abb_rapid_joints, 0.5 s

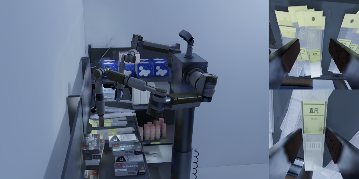R joints 10 78 -89 -88 -79 -112, 499 -34 61, 17 20 -97, 20 -97 -16, 41. L joints -9 62 -65 -97 99 -41, 608 341 68, -3 0 -100, 5 -100 0, 54. Camera 566 1774 793, -10 -93 -34, -99 11 0
T_ROB_R: MoveAbsJ [10.0,78.1,-89.5,-87.7,-78.9,-112.3], vmax, fine, tool0;
T_ROB_R: g_MoveTo 40.6;
T_ROB_L: MoveAbsJ [-9.4,62.4,-64.6,-96.7,98.9,-40.8], vmax, fine, tool0;
T_ROB_L: g_MoveTo 53.8;

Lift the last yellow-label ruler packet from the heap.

T_ROB_R: MoveAbsJ [12.6,87.6,-81.3,-82.2,-87.1,-131.0], vmax, fine, tool0;
T_ROB_R: g_MoveTo 36.6;
T_ROB_L: MoveAbsJ [-9.0,62.1,-65.0,-96.7,98.7,-40.8], vmax, fine, tool0;
